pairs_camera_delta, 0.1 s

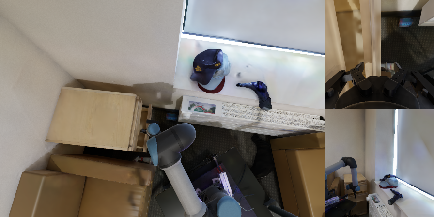R -105 193 1466, -16 22 96, 98 15 13, 85. Camera 1226, 0 -24 -97

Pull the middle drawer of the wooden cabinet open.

position x=+14 y=+1 z=+1 rotation rx=+0.1 ry=-0.1 rz=+0.0 grip=+1
